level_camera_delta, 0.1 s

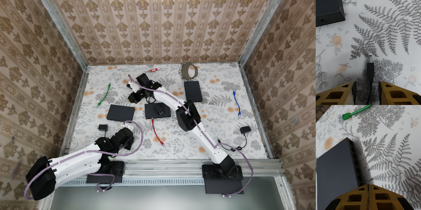R -202 918 577, -78 63 3, 40 47 79, 0. L -191 940 335, 19 82 55, 94 2 -35, 25. Camera 975, -2 86 50, 100 3 0

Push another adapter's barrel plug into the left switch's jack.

R505494497497494503500 L507496508507500495499
